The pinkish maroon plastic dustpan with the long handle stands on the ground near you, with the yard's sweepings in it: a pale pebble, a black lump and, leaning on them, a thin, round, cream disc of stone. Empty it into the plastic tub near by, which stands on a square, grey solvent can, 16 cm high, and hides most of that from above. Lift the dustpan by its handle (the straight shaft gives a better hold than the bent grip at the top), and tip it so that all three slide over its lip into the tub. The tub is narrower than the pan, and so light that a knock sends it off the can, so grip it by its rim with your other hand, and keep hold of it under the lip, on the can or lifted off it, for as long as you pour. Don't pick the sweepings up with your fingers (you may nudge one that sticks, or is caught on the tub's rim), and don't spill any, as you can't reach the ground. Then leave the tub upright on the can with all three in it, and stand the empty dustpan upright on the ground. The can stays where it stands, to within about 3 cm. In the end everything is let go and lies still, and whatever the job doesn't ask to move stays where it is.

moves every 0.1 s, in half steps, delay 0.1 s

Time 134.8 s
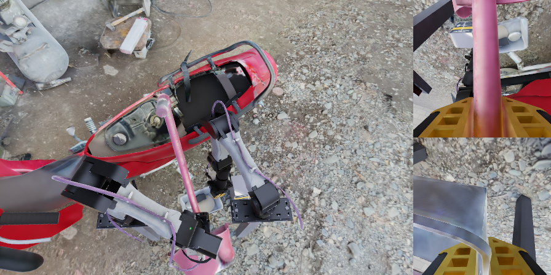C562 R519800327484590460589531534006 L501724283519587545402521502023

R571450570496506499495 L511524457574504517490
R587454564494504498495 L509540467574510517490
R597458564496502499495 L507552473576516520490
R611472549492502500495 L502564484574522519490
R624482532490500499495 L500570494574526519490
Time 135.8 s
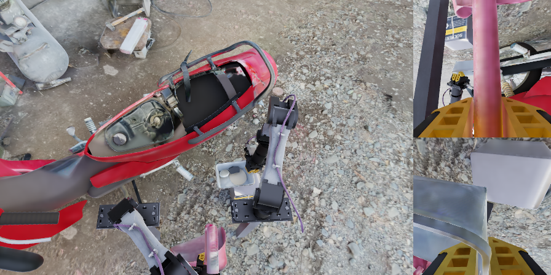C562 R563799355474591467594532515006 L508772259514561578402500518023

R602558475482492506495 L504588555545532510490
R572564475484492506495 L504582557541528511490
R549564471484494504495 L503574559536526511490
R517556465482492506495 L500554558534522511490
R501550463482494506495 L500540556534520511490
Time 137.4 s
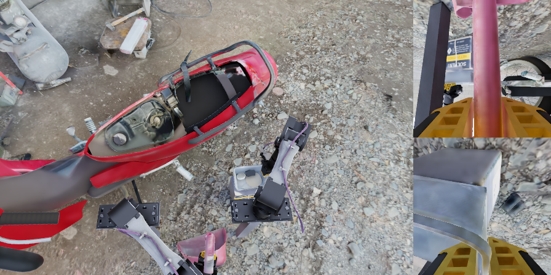C562 R585823359474591469594531513006 L509812263521559578403502525023

R486498482491498504495 L483478533524508510490
R488498484493498504495 L487474526520506509490
R493500488493500502495 L494472517516506508490
R499498496 L495472513515504506490
R503498505 L495476511513504507490
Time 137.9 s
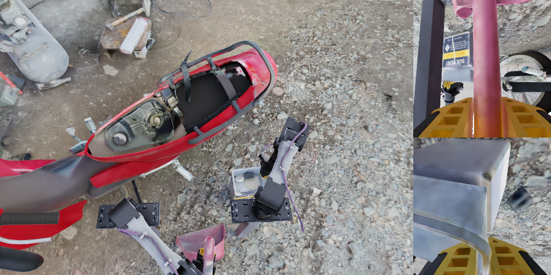C562 R582823355472589464593534512006 L508812266523555580404499527023

R506498510 L494480509511502507490
R506500510 L497486505507500506490
R503500505 L498490501
L501494498
L503498495
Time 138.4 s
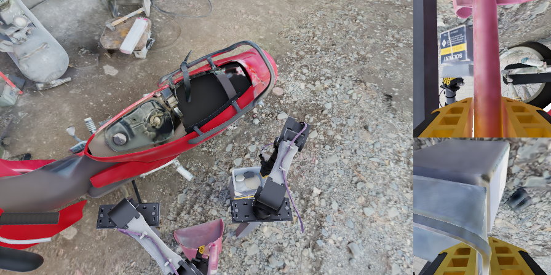C562 R583823356472589465593534512006 L507810268522551583404494529023

L503500495
L505500495
L503500495
L503500495
L503500495
L503500495
L503500495
L503500495
L503500495
L503500497
L503500497
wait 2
R499508496 L498512501
R496514491 L493526504499500502490
R496518493 L492534506
R498522493 L487544511
R501522498 L473548526506500508490
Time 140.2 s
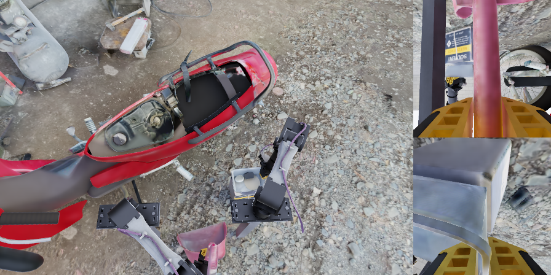C562 R582823355472589464593534512006 L510810265524553581404499528023

R504518507 L462548536510500511490
R507512512 L459538537511500513490
R506514510 L462530534509500513490
R506514510 L468524529508500510490
R506514510 L470522527506500508490
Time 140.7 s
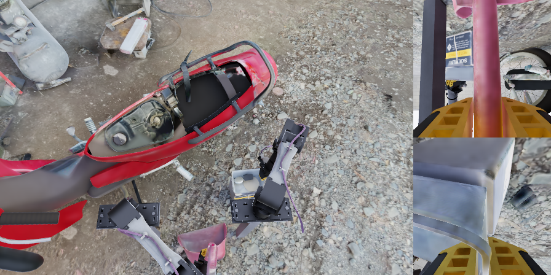C562 R582825354471588463593535511006 L510814266523553582404498529023

R506514510505500497540 L470522527506500508540
R506514510505500497540 L470522527506500508540
R506512510505500497537 L470522527506500508540
R506508510505500497512 L473524524504498507534
R508504510505500497507 L474524522504498507528
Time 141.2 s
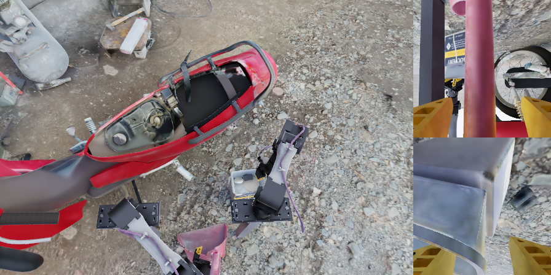C562 R582826354471588463593535511049 L510814266523552582404497529066

R508504510 L479520517503498505511
R506504510 L488512507
R506504510 L498504499
R504504507 L503502495
R504492507500500500514 L496494491498498501500
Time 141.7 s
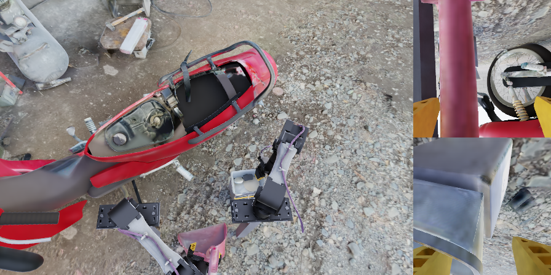C562 R582826354472589464593534512055 L506817270522550584404493529093

R504480507498500501514 L491486485499496502500
R505466505495500503508 L489476472499494502500
R503454505493500504500 L489468456498494501500
R507434514493500504500 L485460438496494501500
R512416524493500504500 L481452431496494501500
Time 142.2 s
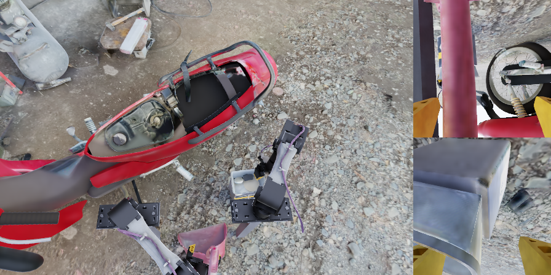C562 R582826355472589464593534512069 L505815267521549585404493528093

R521406540 L484448426496494501500
R526404550500500500500 L492446419494496498500
R522424543 L503456431492498498500
R518444536502500499500 L507468448493498496500
R510458519 L509474465494498498500
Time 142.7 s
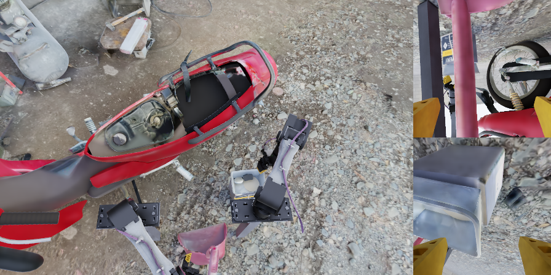C562 R585817361472589464593534512069 L501811258522549585405492529093

R507464512 L509478471494496498500
R507464512 L507480475494496498500
R507464512 L507482473494496498500
R505464512 L507484475494498500500
R507464512 L507484475494498500500
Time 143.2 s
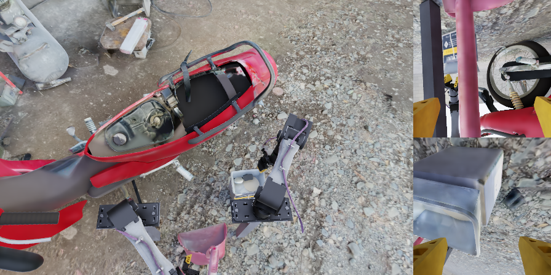C562 R586816362472589465593534512069 L501809257522548585405493529093

R506466510 L504486478494498500500
R502476507 L505486481
R499488498 L503490488
R496500491 L498496501
R494504490 L493502511
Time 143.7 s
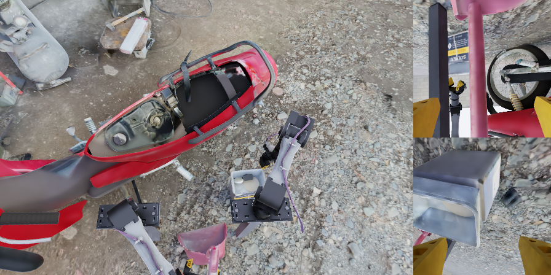C562 R587811365473590466594533512069 L503807253522552583404495528093

R498504493 L493504511
R497506495 L499504504
R499506496 L499504502
R499506498 L499504502
R499506498 L499504502
R499504498 L499504502
R499504498 L499504502
R499504498
R499504498
R499504498
R499504498
R499504498
R499504498
R499504498
R499504498
R500504500
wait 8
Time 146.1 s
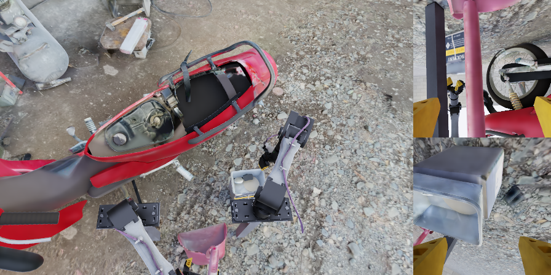C562 R586811363472589464593534512069 L502807254521551583404494528093

done
